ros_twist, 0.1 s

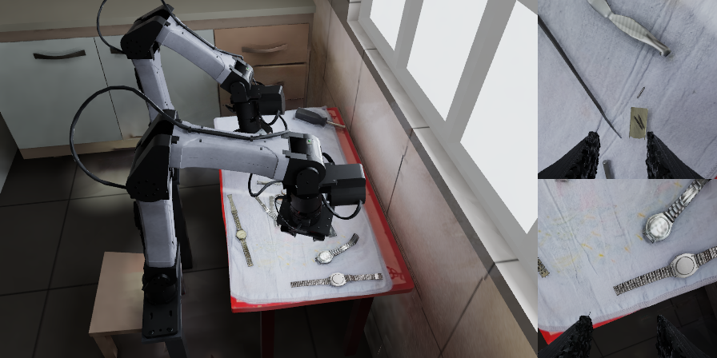R 315 -222 161, 10 23 -97, 91 -42 0, 41. L 259 153 55, 13 -6 -99, -92 -38 -10, 31. Camera 149 -784 884, 11 71 -70, 99 -15 1

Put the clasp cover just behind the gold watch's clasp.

right_twist: {linear: {x: 0.000, y: 0.000, z: 0.000}, angular: {x: 0.00, y: 0.00, z: 0.00}}
right_gripper: {position: 0.042}
left_twist: {linear: {x: -0.011, y: -0.005, z: -0.042}, angular: {x: 0.08, y: 0.17, z: -0.02}}
left_gripper: {position: 0.030}
